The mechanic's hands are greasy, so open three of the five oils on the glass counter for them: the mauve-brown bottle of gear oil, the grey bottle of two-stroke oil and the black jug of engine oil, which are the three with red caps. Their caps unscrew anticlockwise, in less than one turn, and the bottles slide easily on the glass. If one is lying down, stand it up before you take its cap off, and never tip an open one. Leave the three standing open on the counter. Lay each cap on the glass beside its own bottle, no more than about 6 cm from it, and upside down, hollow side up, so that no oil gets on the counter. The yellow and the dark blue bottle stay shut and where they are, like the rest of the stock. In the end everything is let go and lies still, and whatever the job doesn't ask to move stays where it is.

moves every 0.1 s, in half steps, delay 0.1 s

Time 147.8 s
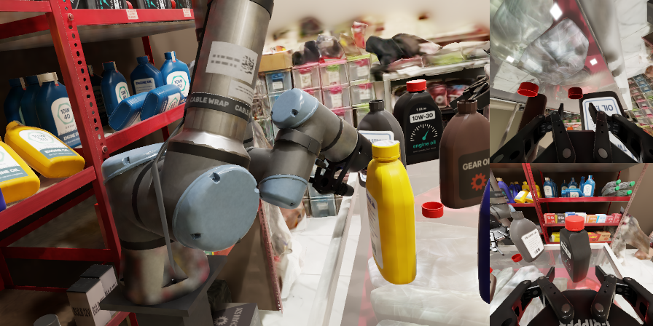C516 R617563519418550528533500595087 L564582466563565543444498583056

L492454494507512513500
L493456496507512513500
L494454497508514514500
L496454498508516514500
L499452501509518516500
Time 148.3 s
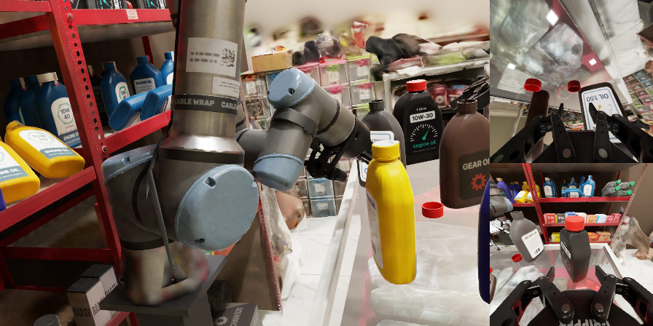C516 R617563519418550528533500595087 L563575466561568542450492586056

L500452500508518517500
L500452500508518517500
L500450500509518519500
L500450500509518519500
L500450500511518517500
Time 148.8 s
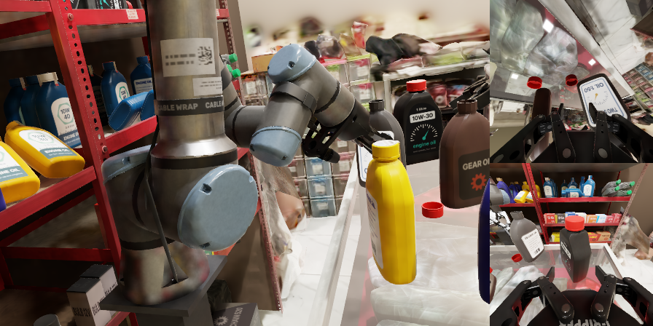C516 R617563519418550528533500595087 L562568465558571539459484590056

L500450500511520517500
L500450500511520517500
L500450500509520519500
L500450500508518517500
L500450500508518517500
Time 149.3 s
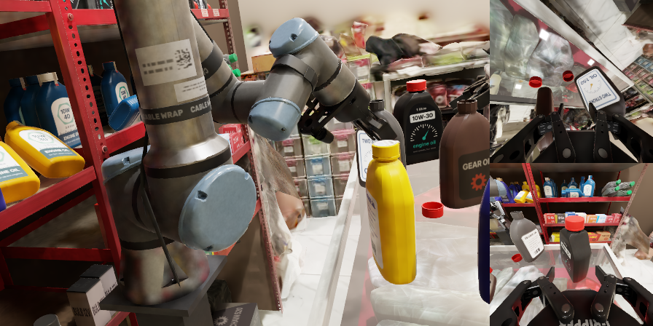C516 R617563519418550528533500595087 L562561465555574537470476592056

L500450500508518517500
L500450500509520519500
L500450500509520519500
L500450500509520516505
L500450500509520516505
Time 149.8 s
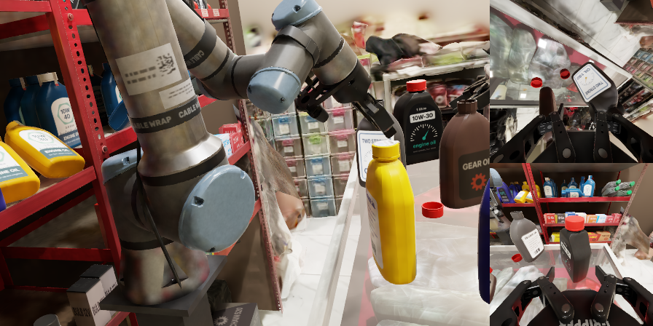C516 R617563519418550528533500595087 L562554465552578535482470594056

L500450500509520516505
L500450500508520517505
L500450500508520517500
L500450500507520516500
L500450500507522516500
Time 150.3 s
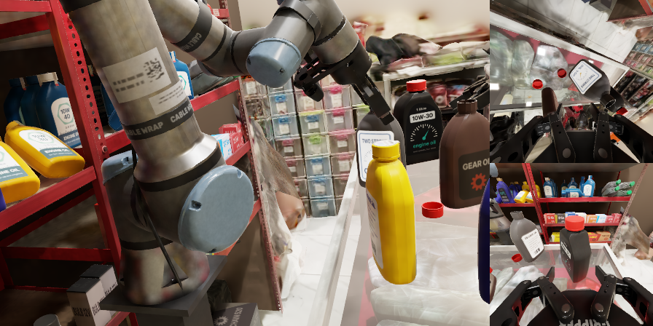C516 R617563519418550528533500595087 L562546465549581533495465593061

L500450500507522516500
L500450500507522516500
L500450500507522516500
L500450500507522516500
L500450500507522516500
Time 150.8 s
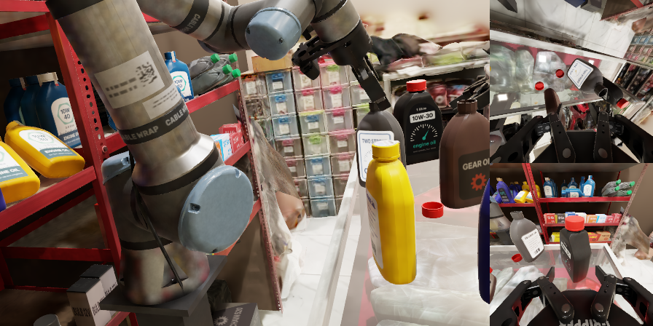C516 R617563519418550528533500595087 L562539465545584531509462592061

L501452501507522516500
L501456504507522516500
L504460507507522516500
L507464510507522516500
L511470514505522514500
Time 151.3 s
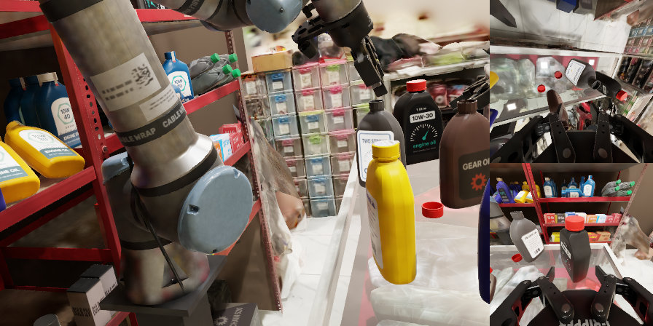C516 R617563519418550528533500595087 L562532465542586528522460589061

L512476519505522514500
L516482523505522514500
L518488527505522514500
L522494535504522516500
L525498537504522516500
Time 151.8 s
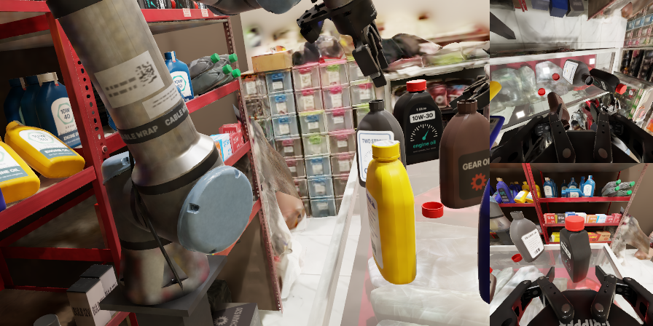C516 R617563519418550528533500595087 L564529468538589526536460584061

L524502540502524514500
L526504542502524514500
L526506542502524514500
L527506540504524513500
L527506540504524513500
